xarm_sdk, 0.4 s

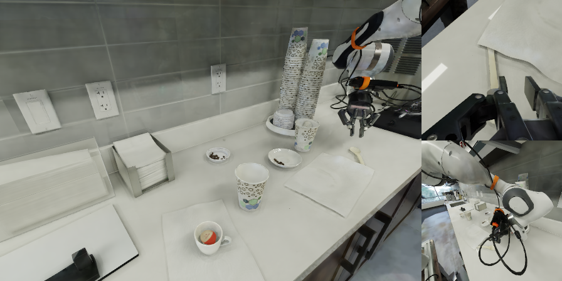R 396 -308 84, -33 64 -70, 87 49 3, 26. Camera 231 544 447, 67 -56 -48, -66 -75 -3
arm.set_servo_cartesian([396.5, -307.7, 83.8, 177.2, -45.8, 121.2])
arm.set_gripper_position(255)

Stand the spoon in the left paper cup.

arm.set_servo_cartesian([395.0, -330.8, 66.5, 180.5, -47.5, 122.1])
arm.set_gripper_position(246)
